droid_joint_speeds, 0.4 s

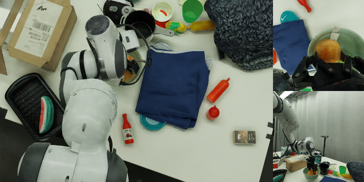R joints -5 26 15 -115 -25 135 34, 587 56 65, -2 -19 -98, 13 97 -19, 75. Camera 265 -114 1322, 20 8 -98, 35 -94 0

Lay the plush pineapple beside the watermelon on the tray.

[0.02, -0.25, 0.08, 0.04, 0.15, -0.28, -0.06, 0.62]
